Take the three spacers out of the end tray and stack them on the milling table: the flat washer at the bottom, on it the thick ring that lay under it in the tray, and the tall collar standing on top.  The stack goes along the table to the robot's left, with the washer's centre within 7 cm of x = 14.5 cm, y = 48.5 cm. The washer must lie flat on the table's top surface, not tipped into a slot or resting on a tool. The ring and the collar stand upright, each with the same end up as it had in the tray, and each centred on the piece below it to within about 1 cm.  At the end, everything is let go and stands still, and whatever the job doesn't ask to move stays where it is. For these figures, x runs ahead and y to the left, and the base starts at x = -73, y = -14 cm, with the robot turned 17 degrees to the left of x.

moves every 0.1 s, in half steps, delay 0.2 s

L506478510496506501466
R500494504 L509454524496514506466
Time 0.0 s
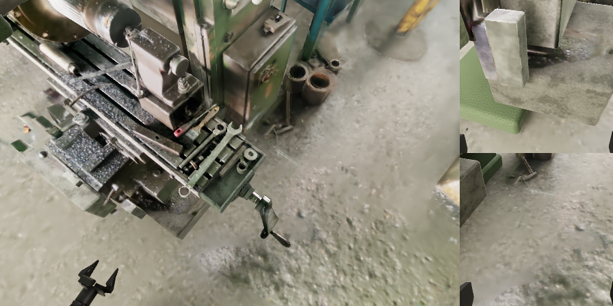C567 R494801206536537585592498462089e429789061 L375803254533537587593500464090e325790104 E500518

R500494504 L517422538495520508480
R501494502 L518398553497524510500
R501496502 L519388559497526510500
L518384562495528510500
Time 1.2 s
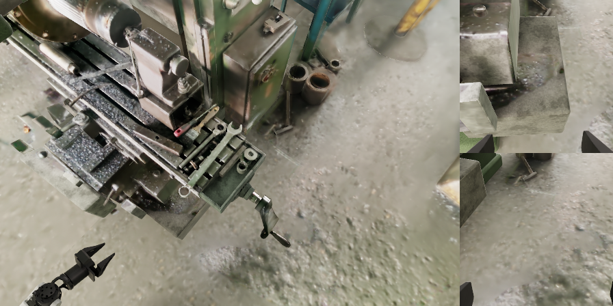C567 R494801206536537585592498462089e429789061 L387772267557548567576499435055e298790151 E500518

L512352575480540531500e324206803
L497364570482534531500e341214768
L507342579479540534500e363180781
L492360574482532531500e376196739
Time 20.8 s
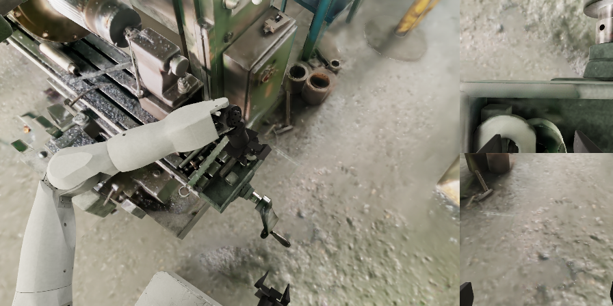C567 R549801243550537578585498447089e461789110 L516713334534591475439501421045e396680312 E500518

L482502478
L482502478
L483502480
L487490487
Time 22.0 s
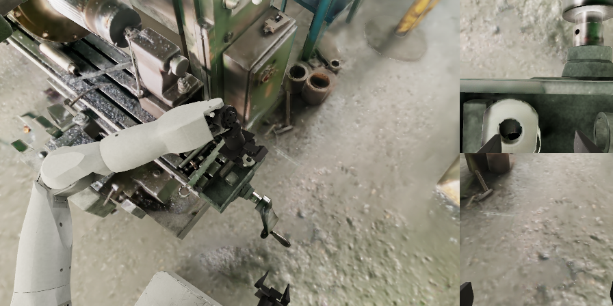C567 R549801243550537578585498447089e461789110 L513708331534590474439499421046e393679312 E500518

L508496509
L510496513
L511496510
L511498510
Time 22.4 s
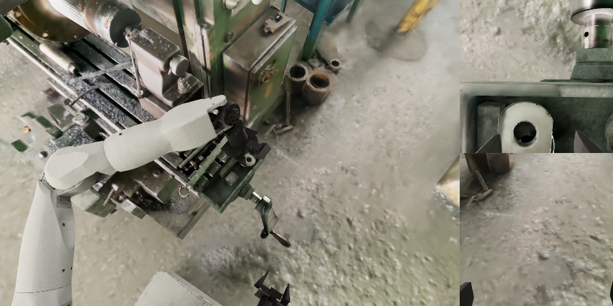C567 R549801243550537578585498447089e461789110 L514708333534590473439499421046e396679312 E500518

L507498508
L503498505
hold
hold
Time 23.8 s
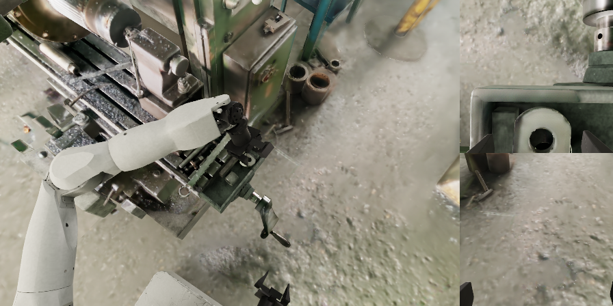C567 R549801243550537578585498447089e461789110 L517710335534590474439500421055e398679312 E500518

L500512500
L498506501
hold
hold
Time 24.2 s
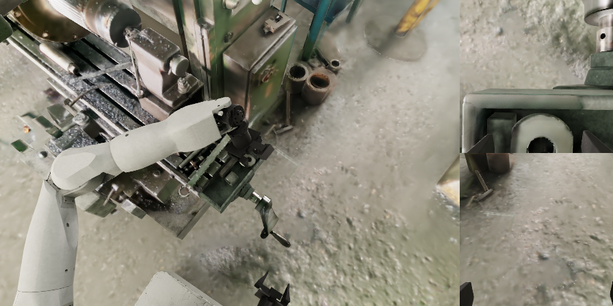C567 R549801243550537578585498447089e461789110 L517712334534590474439500421055e398680312 E500518

hold
L499502498500500500460
L500500500500500500460
L500502500500500500460
L499502498498500501479
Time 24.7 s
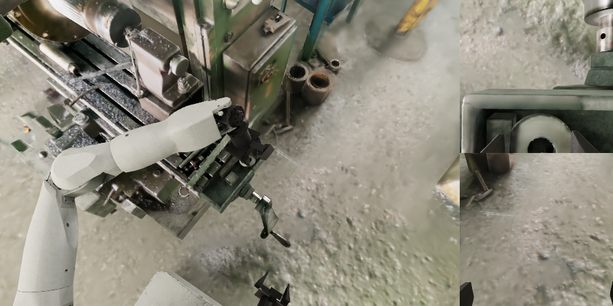C567 R549801243550537578585498447089e461789110 L517712334534590474439500421042e398680312 E500518

hold
hold
hold
hold
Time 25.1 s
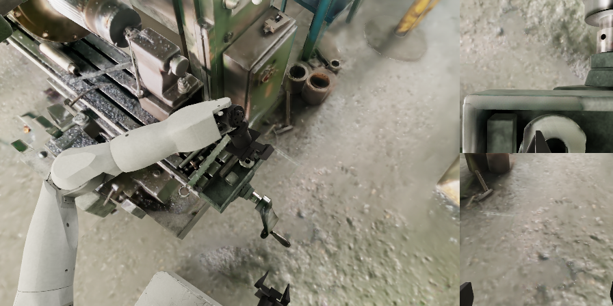C567 R549801243550537578585498447089e461789110 L517712334534590474439500421000e398680312 E500518

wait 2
L500494500
L500488500
L500476500
L501464502
L502472503
L504478502
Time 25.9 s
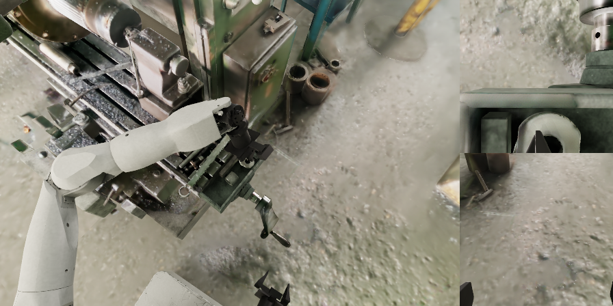C567 R549801243550537578585498447089e461789110 L516712334533590472438498421000e398680312 E500518

L504486500
L503490498
L504490500
L503492501
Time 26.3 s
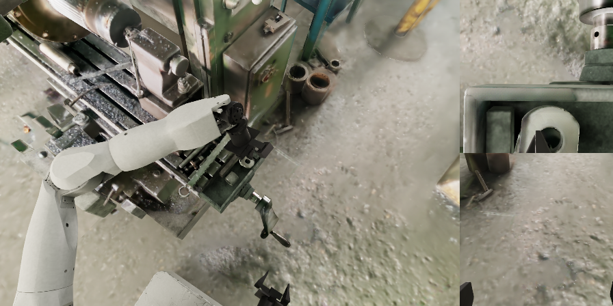C567 R549801243550537578585498447089e461789110 L516710334533590473439498421000e399679312 E500518

L502494499
hold
hold
hold
hold
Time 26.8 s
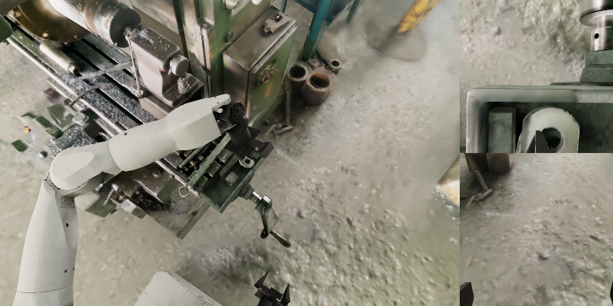C567 R549801243550537578585498447089e461789110 L516709334533590473439499421000e399679312 E500518

L497500499500500500540
L495500496502500499540
L494500494500500500540
L494500490500502500526
L492502495500500500513
L492504498500500500505
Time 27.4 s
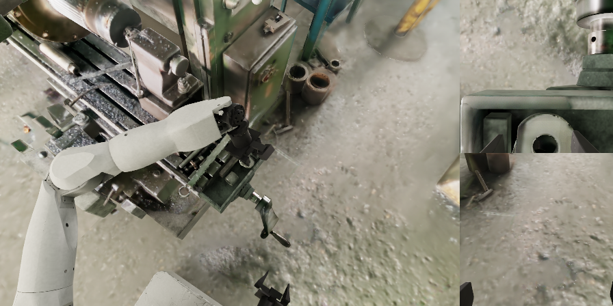C567 R549801243550537578585498447089e461789110 L517710333533591473438499422046e399679312 E500518

L496512500
L498518501
L498516501
L497514499
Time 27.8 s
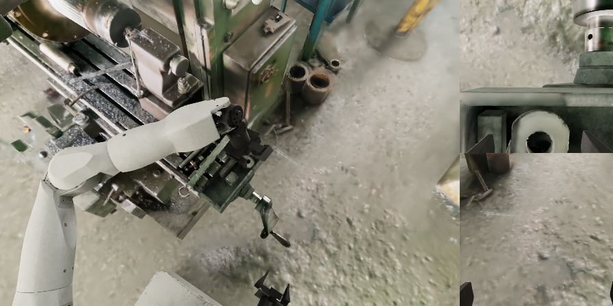C567 R549801243550537578585498447089e461789110 L516710333533591473438499421055e397679312 E500518

L497518499
L497516499
L498518501
L498518501
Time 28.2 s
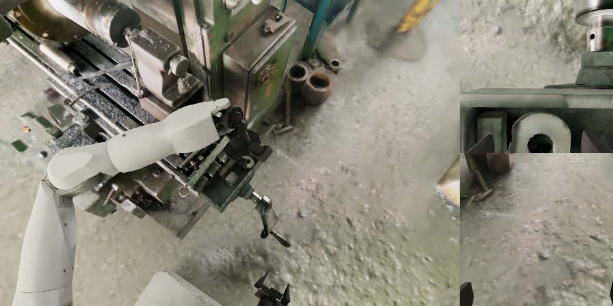C567 R549801243550537578585498447089e461789110 L516711333533591474438500421055e397679312 E500518

L498518501
L497516499
L497512499
L497508499
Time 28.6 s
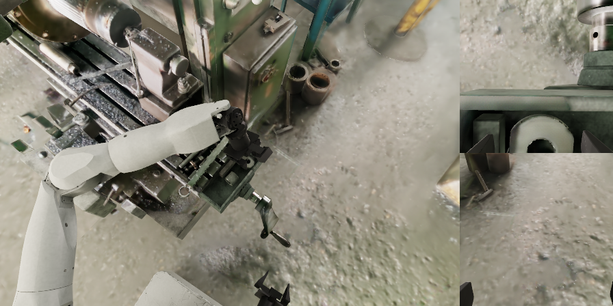C567 R549801243550537578585498447089e461789110 L516713333533591474438500421055e397681312 E500518

L498506501
L498506501
L498504501
L498504501
L498504501
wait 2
L500500500500500500460
L500500500500500500460
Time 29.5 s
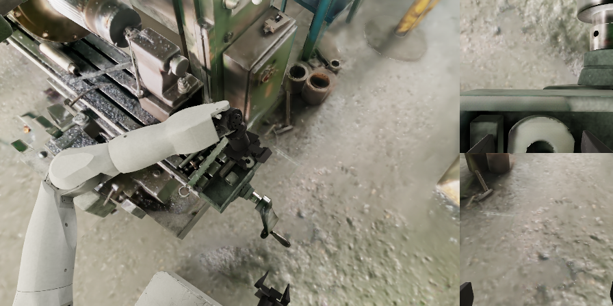C567 R549801243550537578585498447089e461789110 L516714333533591474438500421055e397681312 E500518

L500500500500500500460
L499500498500500500461
L499500498500500500461
L500500500500500500461
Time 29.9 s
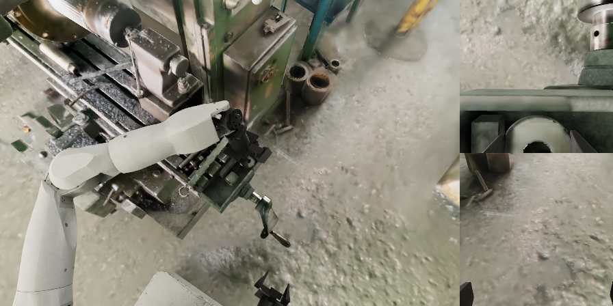C567 R549801243550537578585498447089e461789110 L516714333533591474438500421040e397681312 E500518

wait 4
L500494500
L500486500
L502474499
L501464497
L500476500
L501482502
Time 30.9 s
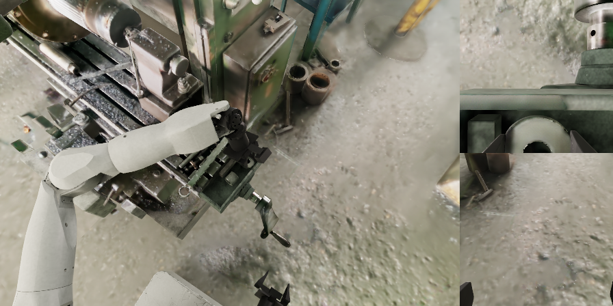C567 R549801243550537578585498447089e461789110 L515714332533590473438499422040e396681312 E500518

L501488502
L501492502
L501492502
L501496502
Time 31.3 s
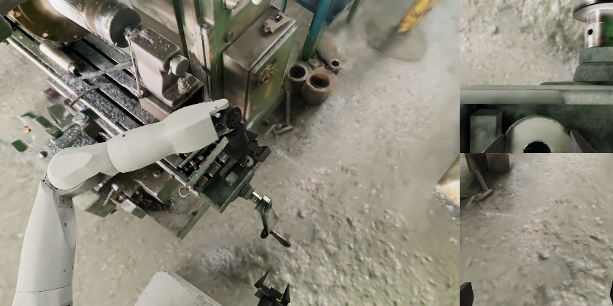C567 R549801243550537578585498447089e461789110 L515712333533591473438499421040e396680312 E500518

hold
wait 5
L498472501
L495444503
L473434502501492497490
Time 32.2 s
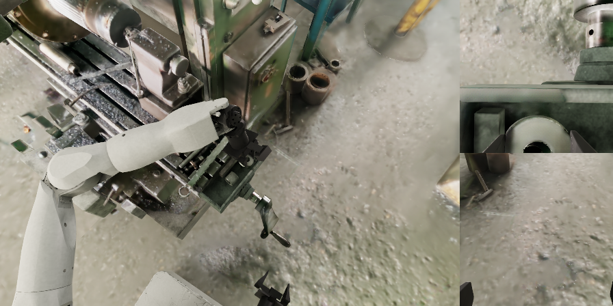C567 R549801243550537578585498447089e461789110 L515711333532591473438499421040e396679312 E500518

L453436500502484496490
L430464495500480496490
L414486505497476495490
L411496507497474495490
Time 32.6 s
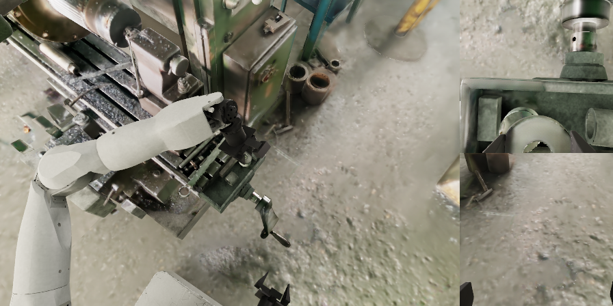C567 R549801243550537578585498447089e461789110 L511700331535591476443500418040e392675312 E500518

L438502505498482497490
L442500497498484497490e429500491
L438500493498480497490e422500486
L421502489498478497490
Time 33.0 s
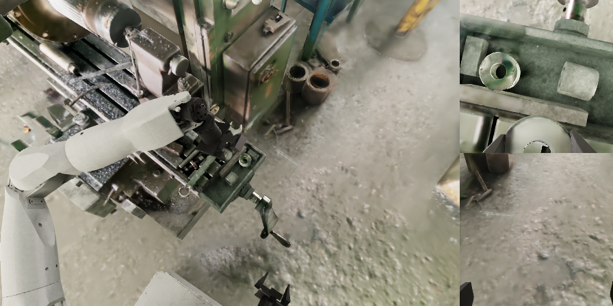C567 R549801243550537578585498447089e461789110 L497697333542589481456501410040e374676311 E500518

L438492502500484496490
L436490506500482496490
L431500502498478497490
L423494488498480497490
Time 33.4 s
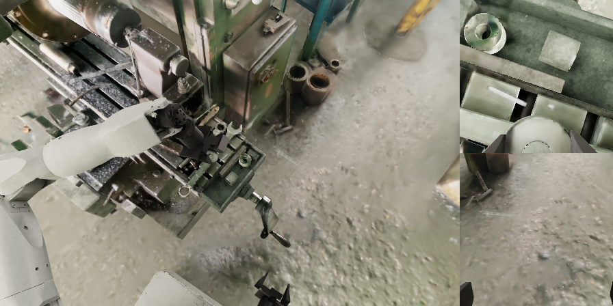C567 R549801243550537578585498447089e461789110 L485697331546588485468501405040e360677308 E500518

L440482497501482495490e425450461
L426476505500478493490e415450451
L414476507500474493490e404464445
L403480514500474488490e393484445
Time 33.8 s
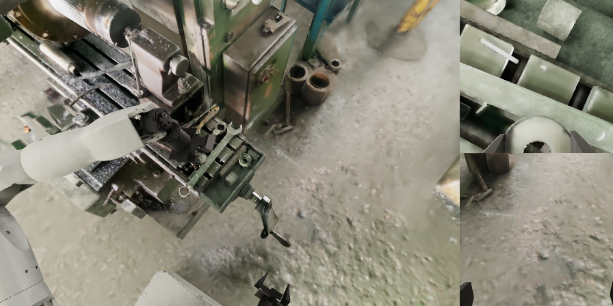C567 R549801243550537578585498447089e461789110 L476699330547587489478499402040e349671303 E500518

L426486509499480491490e418482460
R502496499 L454488504498484497490e447474478
R500490500 L478488502498492501490
R498490501 L468490505499490498490
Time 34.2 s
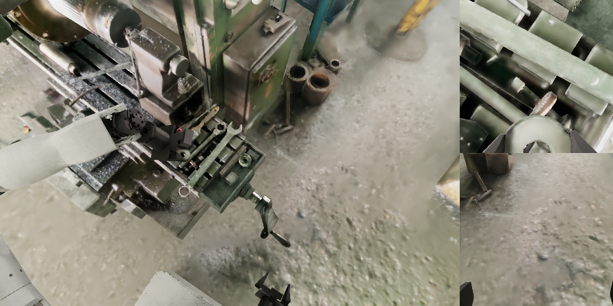C567 R550802243550537578585498447089e461786110 L463696333553584496491501400040e335667296 E500518

Re498430501 L472494503498490501490e470468488
R500504500e498420504 L476496503496490505490e477458493
R499504498e499418505 L462494514498486501490e467460485
Re499418505 L472492508498488501490e474454488
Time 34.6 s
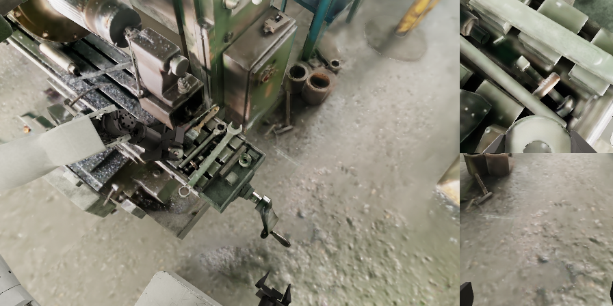C567 R550800243550537578585498447089e461778110 L459696333554584499496501400040e330665294 E500518

Re500418507 L481492495495490508490e484448493
Re501420509 L473494505495488503490e479450489
R500506500e503420512 L479492503497486507490e484446493
Re504422514 L461494512497484502490e471452482
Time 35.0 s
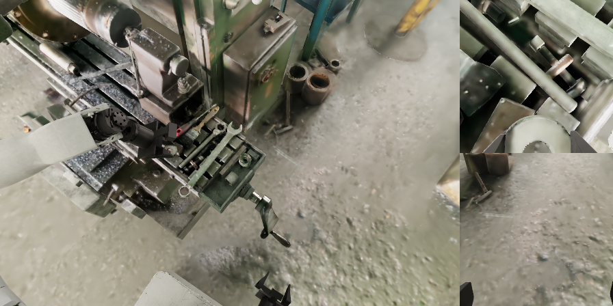C567 R550800242550537578584498447089e461769111 L454696336554584502503501400040e325660292 E500518

Re505422516 L466494513496486505490e480448486
Re505422516 L479492503495490508490e491440496
R499506498e508422516 L469492511496486505490e484444489
R499506498e509424518 L476492507495486508490e489440493
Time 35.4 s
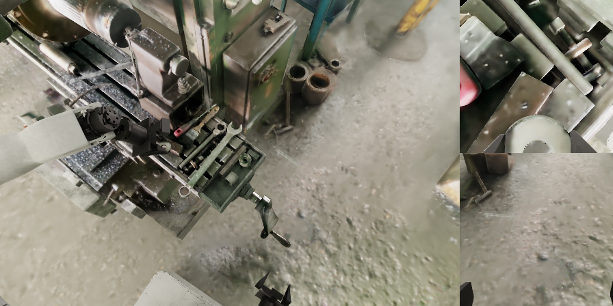C567 R550800242550537578584498446089e461759112 L449696338553585506511500401040e322655290 E500518

R499504498e509424518 L465492512495482508490e483442487
R502504499e509426523 L445494526496476509490e474446480
Re510426524 L434494535496474505490e470446474
R498506501e510426524 L452492522495480508490e485440486
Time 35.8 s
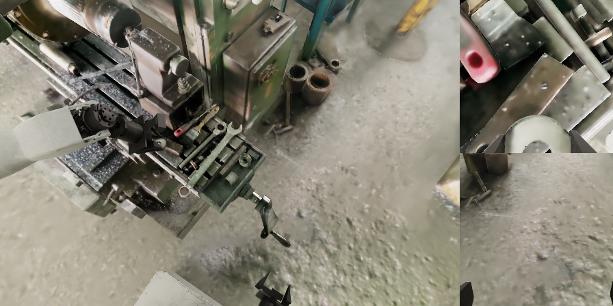C567 R550800242550537578584498446089e462750114 L444696342550586511520500402040e320649288 E500518

R497506499e513426525 L457492519493480509490e489436490
R499504498e514426527 L449492528493476509490e488436488
R501504497e515426528 L437492538493472509490e485436486
R500504500e516428530 L431492541496472509490e486434485
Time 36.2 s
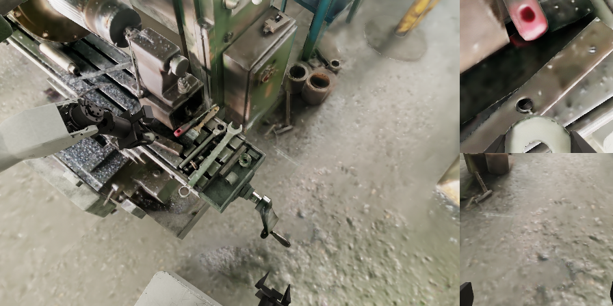C567 R550800242550537578584498447089e463741117 L435696347547587517534499406040e315643284 E500518

R498506501e514430531 L431494541495468510490e488436488
R498504501e513448525 L437496538493466509490e491450489
R499504498e508464516 L453496526494476506490e493466492
R501504497 L453498530494478506490
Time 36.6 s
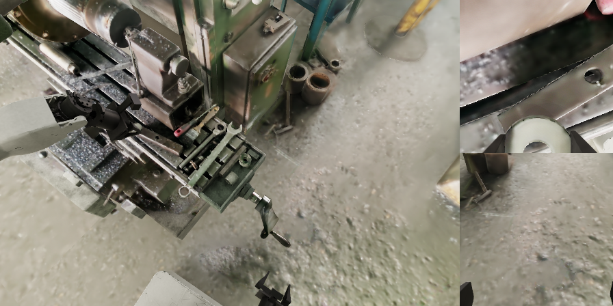C567 R550800242550537578584498446089e465733120 L423696356539589525553500415040e313636282 E500518

R501512497 L446506542494472506490
R500510500 L451506539497476507490
R499506498 L459510536496484505490
R500504500 L458514544493484504490
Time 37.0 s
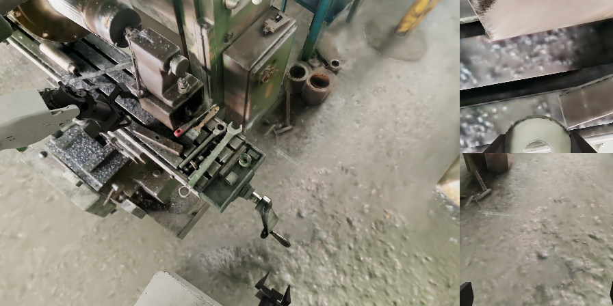C567 R550800242550538578584498446089e466728122 L415696362532590528566500425040e313631282 E500518

L451518550494482506490
L464510538496486505490
R497496499 L477510528495490503490
L481512527495490503490
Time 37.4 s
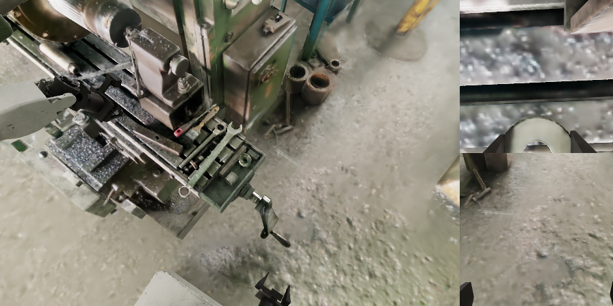C567 R550802242550538578584498446089e466726124 L405699372525592530575500434040e314630283 E500518

L481512527495490503490
L483512522495490503490
L487510517497492502490
L489508513498496504490
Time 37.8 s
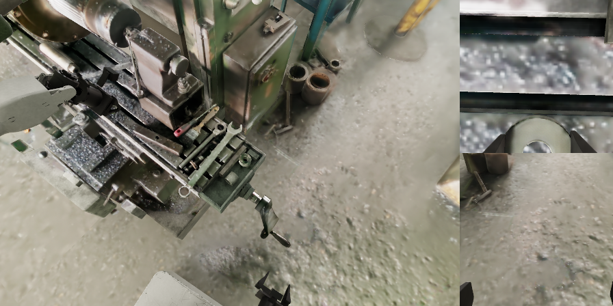C567 R550801242550537578584498446089e466726124 L401701378522593530580500440040e316629285 E500518

L492506510498496504490
R501496502 L491506508
R501496502 L492506510497496502490
R501496502 L492506510497496502490
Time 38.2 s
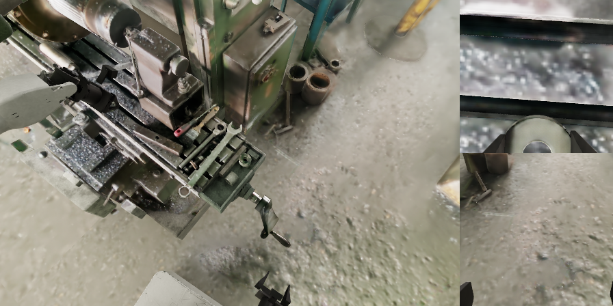C567 R550801242550537578584498446089e466726124 L399702381520593530583500444040e317629286 E500518

R501494502 L494504506
R500496500 L497504499
R500496500 L498502497
R500496500
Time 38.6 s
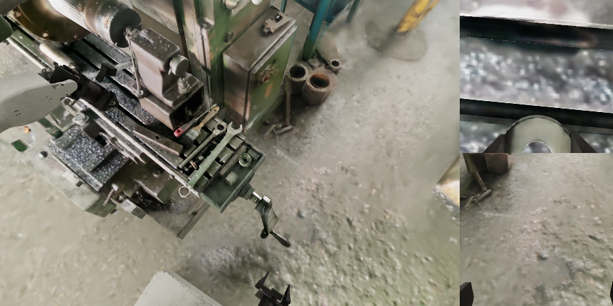C567 R550801242550537578584498446089e466726124 L398703383519593530584500445040e318629287 E500518

R500496500
R500496500
R500496500
R500496500
R500496500
R500496500
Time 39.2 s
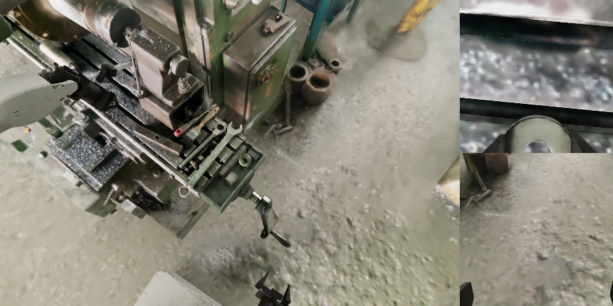C567 R550801242550537578584498446089e466726124 L398703383519594530584500445040e319629287 E500518

R500496500 L498496501
R500496500 L498496501
R500496500
R500496500 L500496500
R500496500 L500496500
R500496500 L500496500
R500496500 L500496500
R500496500 L500496500
R500496500 L500496500
R500496500 L500496500
R500496500 L500496500
R500496500 L500496500
R500496500 L500494500
R500496500 L500494500
R500496500 L500496500
R500496500 L500496500
R500496500 L512496516503500498490
R500496500 L526498531509500495490
R500496500 L522498524507500496490
R500496500 L522498517505502497490e512518509
R500496500 L520498521505500497490e511524507
R500496500 L517504525505500497490e514528508
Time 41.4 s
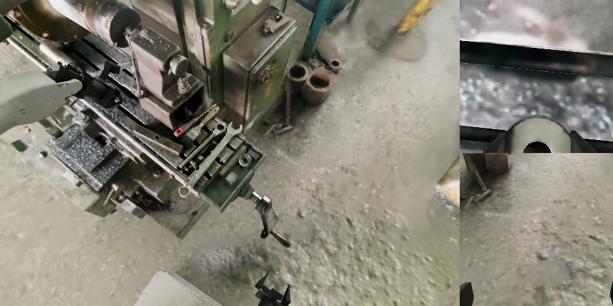C567 R550801242550537578584498446089e466726124 L401704387521592533584500446040e321629289 E500518

R500496500 L505516513
R502496499 L506526506
R500496500 L508520505
R500496500 L509506511e510518505
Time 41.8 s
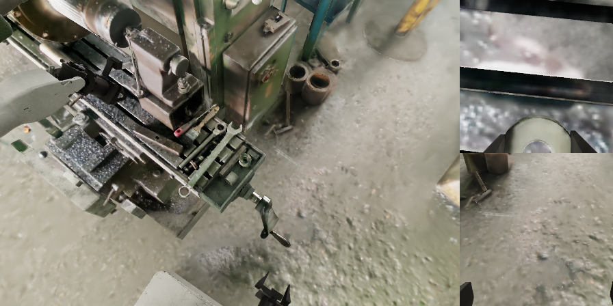C567 R550801242550537578584498446089e466726124 L404704390523590536584500446040e322633290 E500518

R500496500 L508502509e507518503
R500496500 L505510504
R500496500 L496530493
L493528492
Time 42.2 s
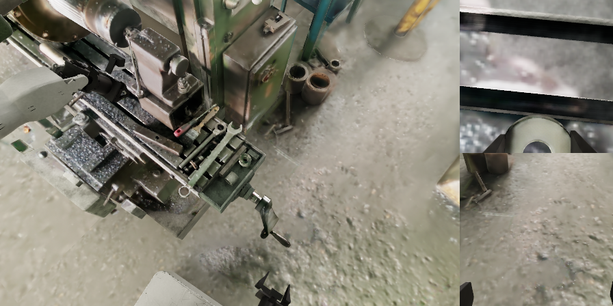C567 R550801242550537578584498446089e466726124 L406702394525589538584500446040e324635291 E500518

R500496500 L497504499
R500496500
R500496500
R500496500
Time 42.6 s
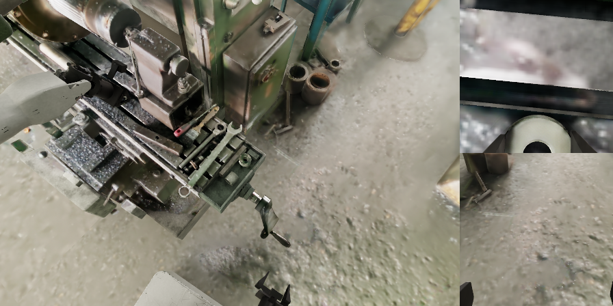C567 R550801242550537578584498446089e466726124 L405708392523590536584500446040e324637291 E500518

R500496500
R500496500
R500496500
R500496500
R500496500
R500496500
R500496500
R500496500
R500496500
R500496500
R500496500
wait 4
R500496500
R500496500
R500496500
R500496500
R500496500
R500496500
L500496500500500500517
R500496500 L500496500500500500517
L500496500500500500516
hold
R502496499 L497496502
R500496500 L497496502
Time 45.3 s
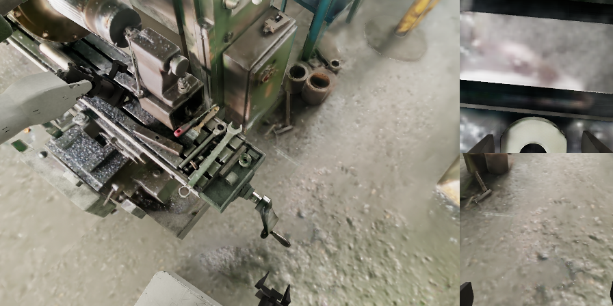C567 R550801242550537578584498446089e466726124 L406708392524590536584500445055e325637291 E500518

L498496501
R500496500 L498496501
L500496500
R500496500 L497482495
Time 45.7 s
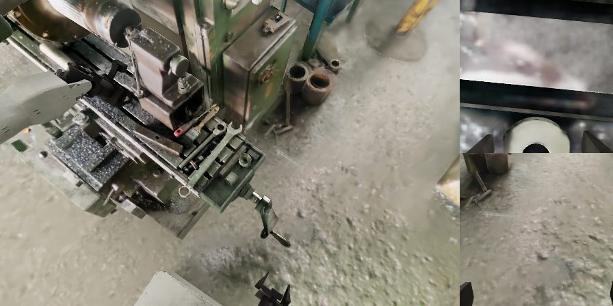C567 R550801242550537578584498446089e466726124 L405708392524590536584500446055e324637291 E500518

R500496500 L494466490
R500496500 L493458469500504500500
L494454448501508497500
L496458435501510497500
R500496500 L496466430500512500500
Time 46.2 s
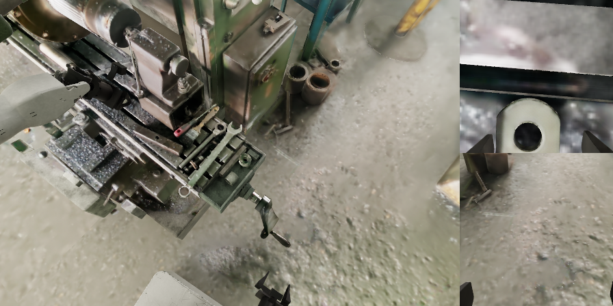C567 R550801242550537578584498446089e466726124 L405707389522591535583501444055e323636290 E500518

R500496500 L499474428500514500500
R500496500 L513476429501514497500
R500496500 L523476430501514497500
R500496500 L529478431500514500500
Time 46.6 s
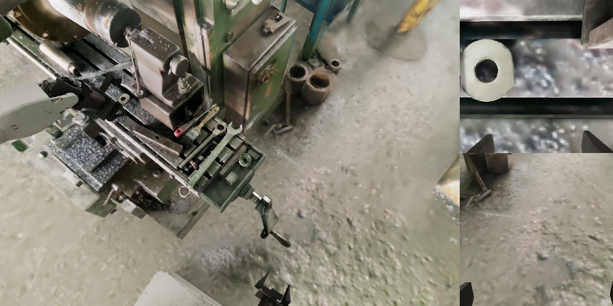C567 R550801242550537578584498446089e466726124 L405701374526591532577500437055e314634282 E500518

L541480440500522500500
R500496500 L554482447500528500500
R500496500 L550478463502524499500
R500496500 L560476464503526498500
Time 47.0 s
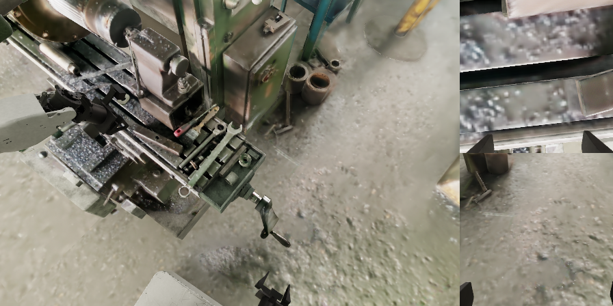C567 R550801242550537578584498446089e466726124 L410699362530591529570500429055e311633279 E500518

R500496500 L571476460502528496500
L576482455502528499500
L552490466500518500500
L551488469500518500500
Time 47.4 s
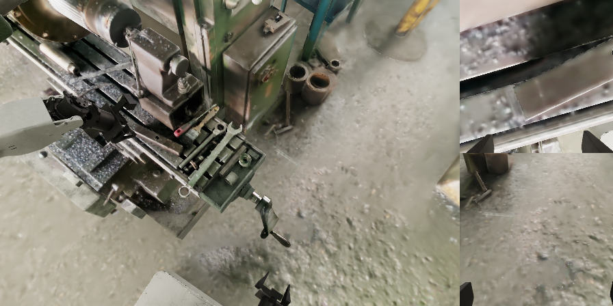C567 R550801242550537578584498446089e466726124 L420698354535591524556500417055e312631281 E500518

L556490462500522500500
L567488455500524500500
R500496500 L553488464499518498500
R500496500 L552490466501518497500
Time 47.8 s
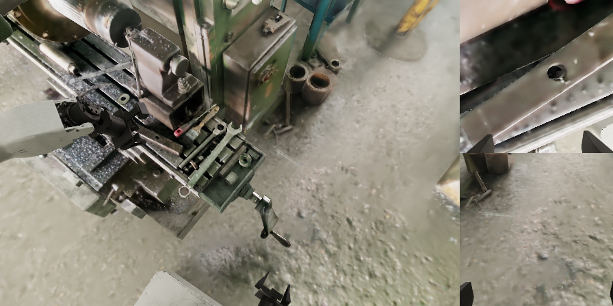C567 R550801242550537578584498446089e466726124 L430698347537591519544500410055e316631285 E500518

L556490462502522499500
L566488454500526500500
R500496500 L551490465500518500500e527506521
L556490469500520500500e532512523
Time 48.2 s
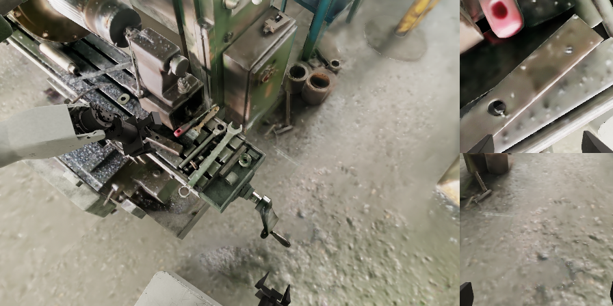C567 R550801242550537578584498446089e466726124 L438697342540591514534500406055e320631288 E500518

L562496468500526500500
R500496500 L560512460497528502500
R500496500 L571506467498528501500e553514534
L579494476500528500500e561516536
